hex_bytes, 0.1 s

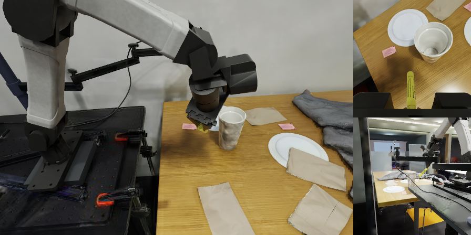R 47 360 399, 15 82 54, 84 18 -51, 15. Camera 554, -4 63 78, 100 6 0

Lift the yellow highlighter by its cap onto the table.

7AA8088338148417F8E10
